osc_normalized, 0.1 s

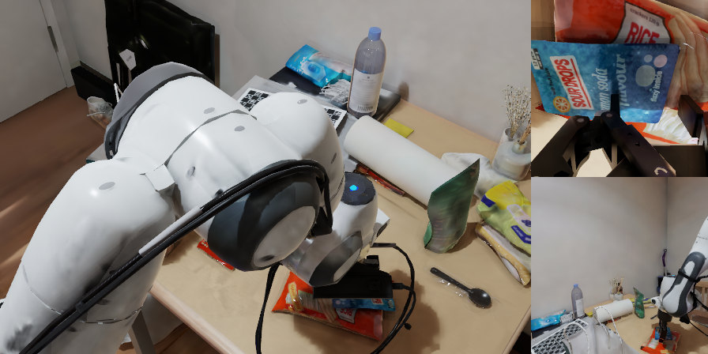R 558 -54 31, 15 6 -99, -62 78 -4, 58. Camera -8 -330 971, 54 44 -72, 64 -77 0

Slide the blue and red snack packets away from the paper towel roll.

[-0.060, -0.022, -0.003, -0.002, -0.001, 0.032, -0.32]
